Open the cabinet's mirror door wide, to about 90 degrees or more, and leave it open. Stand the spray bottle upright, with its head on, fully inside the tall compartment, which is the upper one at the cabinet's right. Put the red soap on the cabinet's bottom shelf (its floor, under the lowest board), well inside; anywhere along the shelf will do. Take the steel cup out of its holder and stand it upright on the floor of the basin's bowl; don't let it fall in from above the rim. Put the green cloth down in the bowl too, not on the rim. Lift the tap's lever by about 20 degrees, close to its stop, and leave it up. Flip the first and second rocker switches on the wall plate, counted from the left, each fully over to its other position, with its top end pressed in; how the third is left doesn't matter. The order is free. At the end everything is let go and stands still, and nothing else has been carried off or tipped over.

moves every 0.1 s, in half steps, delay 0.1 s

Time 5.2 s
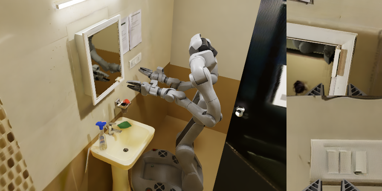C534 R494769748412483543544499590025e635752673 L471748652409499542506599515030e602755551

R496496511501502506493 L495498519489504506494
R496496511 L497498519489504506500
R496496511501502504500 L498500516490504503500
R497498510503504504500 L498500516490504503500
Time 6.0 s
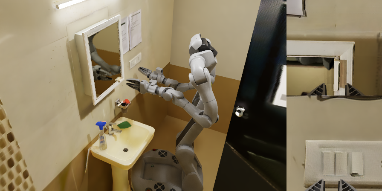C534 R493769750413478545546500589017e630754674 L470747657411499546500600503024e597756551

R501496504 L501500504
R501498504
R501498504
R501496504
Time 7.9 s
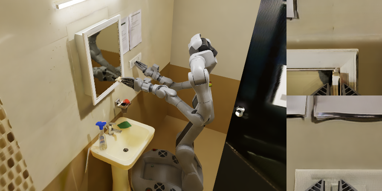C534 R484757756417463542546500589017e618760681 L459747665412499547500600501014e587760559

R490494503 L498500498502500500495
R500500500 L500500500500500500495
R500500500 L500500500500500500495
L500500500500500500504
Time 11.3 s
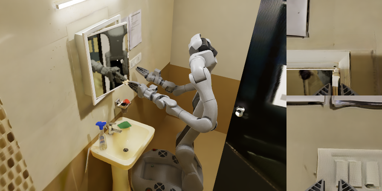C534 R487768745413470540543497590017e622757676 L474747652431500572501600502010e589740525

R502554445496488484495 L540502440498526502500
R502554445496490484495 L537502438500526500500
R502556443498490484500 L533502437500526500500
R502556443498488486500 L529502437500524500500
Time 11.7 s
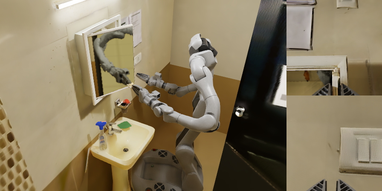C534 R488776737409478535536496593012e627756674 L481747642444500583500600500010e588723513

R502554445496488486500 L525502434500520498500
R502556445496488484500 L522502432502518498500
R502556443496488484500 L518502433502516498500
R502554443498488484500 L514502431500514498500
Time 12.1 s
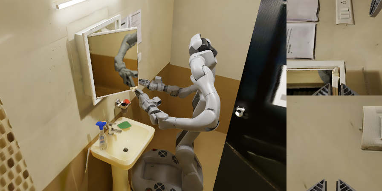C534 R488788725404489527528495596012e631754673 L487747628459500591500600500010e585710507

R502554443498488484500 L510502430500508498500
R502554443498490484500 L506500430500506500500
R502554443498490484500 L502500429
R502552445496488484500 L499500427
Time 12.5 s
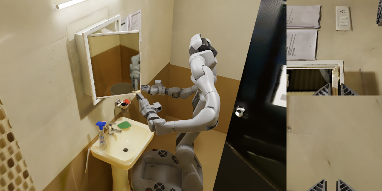C534 R488798714402500520520494598012e634752672 L489747614465500594500600500010e584705506

R504552443496488486495 L496500428
R504552445496488486495 L492500428502496500500
R504556443498488484500 L487500427502494500500
R504558443498488484500 L483500428500494500500
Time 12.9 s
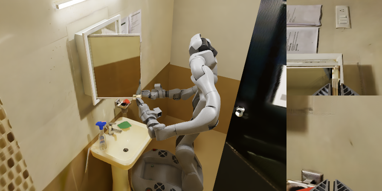C534 R489808704401509512512495599005e636751672 L489747600465500594500600501010e585703505

R500552443496490486500 L480500430500494500500
R498552444498490486500 L478500430500494500500
R495552440498488484500 L474500431500492500500
R491550441496488486500 L470500432498492500500
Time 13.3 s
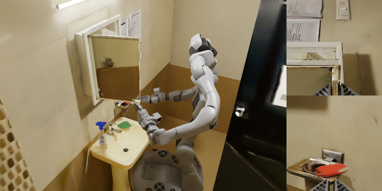C534 R489818693402520504504496600005e636751671 L485747586461499592501600501010e584702505

R484544444498490488495 L466500434498492500500e478488499
R479544442498490488495 L462500435498490502500
R475542443499490490500 L458500437500490502500
R474542443499490490500 L457500438500490502500
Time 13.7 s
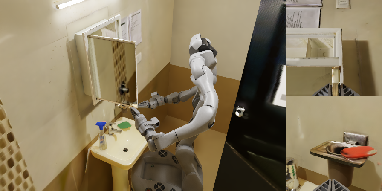C534 R487826684404527498497498600000e634752670 L480748575457499590501600501010e581701505

R469538442499490492500 L453498440498492502500
R465536442499490492504 L449498443496492501500
R460532445499492494500 L450498449496492501500e467510507
R456530446499492496500 L451498453496492503500e473526508
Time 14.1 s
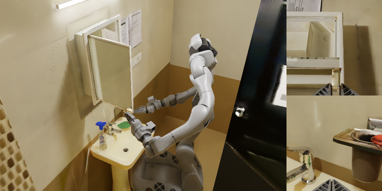C534 R481835672406533491490499599000e627754670 L471748562451499587502600502010e573701506

R452526446499494496500 L451496459498494502500
R448524451501494496500 L454496462500494502500
R446522451502494498500 L471496480502496502527
R447520453502494498500 L487496494502500502527
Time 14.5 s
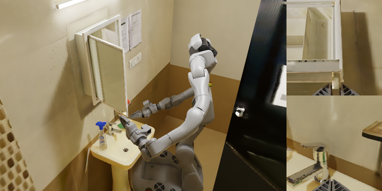C534 R472840662408536486485500599000e617757668 L463748554447500585501600500014e569706508

R446518451500494498500 L493504477500492488518
R444518452500494498500 L489516455499482476500
R449516455e440508507 L493540467500482470500
R454510460502496500500e449506510 L498558488502486469500
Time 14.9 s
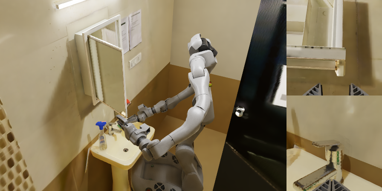C534 R463845652409538483481500598000e606758667 L460748549440504580510599502035e569704507

R462510475 L500554498502490475500e500474498
R476504487 L502532500500494488500e494474499
R489496492 L500526502499496490500
R495494495 L497522505503496490500
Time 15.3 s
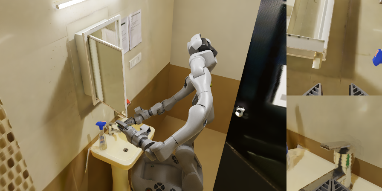C534 R458848648410539482480499598000e599759668 L460757548436512576524597505035e570700507

R497496496 L499526504502496488500
R497496496 L496516503501496492500
R497496496 L501518504501498492500
R497496496e504504512 L499516504501498494500
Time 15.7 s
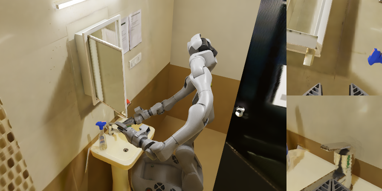C534 R457847648410539482480499598000e599759668 L459761548435515574530595507035e570699507

Re504504514 L496512503501496496500e508508499
R499502508 L496512503501496494500e510510499
L500512502503498493500
L500506500
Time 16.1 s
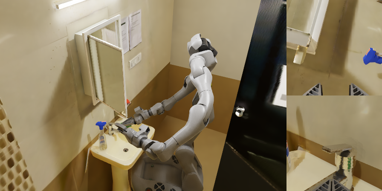C534 R457847647410538482480499598000e599759669 L459763549434517573533594508035e570700507

hold
L498496498
hold
hold
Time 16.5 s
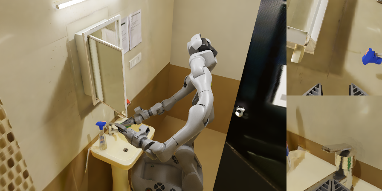C534 R457847648410539482480499598000e598759669 L459764549434517574534593509035e570700507

R475500494 L502510526505494491500
R450500489 L506522554510490482500
R435496485 L522552570510492472500
R433490484 L526554567510494472500e546508493
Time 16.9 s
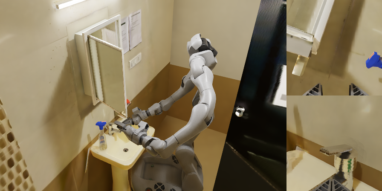C534 R453848647410540482480499598000e594759669 L457763553432516571537592515035e573698506

R446482488 L520544568510492474500e548518495
R456474490 L512532565513490478500
R475474494 L512534565513490476500
R487470496e520508511 L512534565511490476500
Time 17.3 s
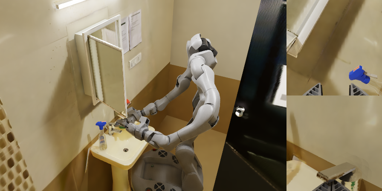C534 R442845645410539482480499598000e584757668 L461772568431523569553581525035e581699505

R495470497e528510514 L512532567509492478500e522514501
R496468501 L512530567509494478500e520520501
R498482502 L506520568511494480500
R502492498 L504516568510494482500
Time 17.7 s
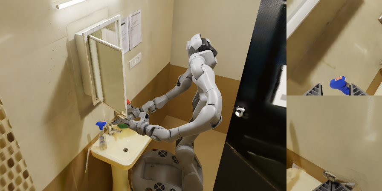C534 R440840645410539482480499598000e587758670 L463779580432529567563571533035e584700505

R523500503 L504518570508496483500
R546504509 L503516572508496483500e490518503
R561508519 L500512571508498483500e493526505
R567510527498498502500 L498506571508498485500
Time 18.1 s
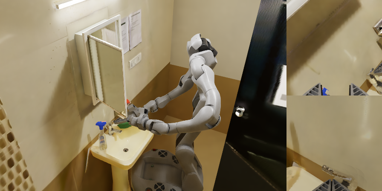C534 R445839646409538482480499598000e593759671 L465784596434535567571558540035e581703506

R567508533 L496504569506500487500
R568508537498502502500 L496504571504500487500
R566506535499502504500 L492502570504500487500e481534511
R566506535 L492500570506500487500e486544512
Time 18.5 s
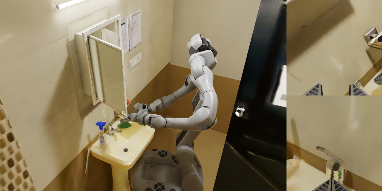C534 R457840653409536482481500598000e604760674 L467788610439540568578547542035e577707507

R564504537499502504500 L490496570506500487500
R562506539 L490496570506500489500
R561508542500502502500 L492498570506500489500
R557506546501502504500 L492498572506500487500
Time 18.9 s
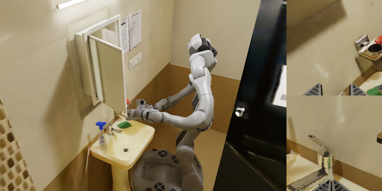C534 R468841660407534483482500598000e614760678 L468791624443543570582536544035e572715510

R555506546499502504514 L492498572506500487500
R554508549498500502510 L490496572506500489500
R552510551500500502520 L492498572506500489500
R548510554500500502514 L494500572506502487500
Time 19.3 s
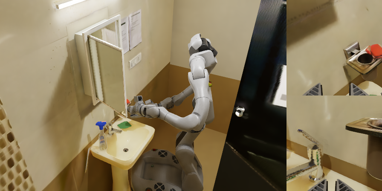C534 R477841670406531484483500599012e620759682 L469794638448546572585526545035e567725516

R545510556498500502521 L494502572506502487500
R543510558500502502514 L492504570506500487500e474554546
R541510559500502502520 L496510569508500489500e479552550
R541512557500500502514 L498516567506500489500
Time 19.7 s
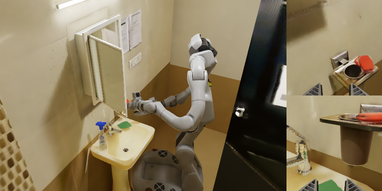C534 R484842680406530485485500599034e623759686 L469795651453548574588516545035e561733523

R539510559501500504520 L497522563507500491505
R539510559501500504514 L495522563507500493505
R537508559500500502520 L497530561507500495508
R533504562500502502514 L497530561508500497506
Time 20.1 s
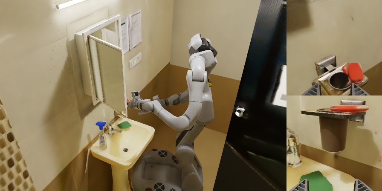C534 R492845694405528486485500599063e623759690 L471802666458548577589506545040e557742533

R530504554501502504519 L498532553508500499509
R529506544501500504514 L498528543506500499507
R520502538500500502507 L499524533504500499500
R509498523 L497510519
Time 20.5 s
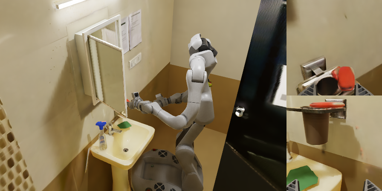C534 R498846704404526487486500599084e621759693 L472808676460545580589501545049e555747541

R503498508 L496510515502500502506
R502498502 L496512517502500502506
R504498501 L500514516
R502498502 L498510512
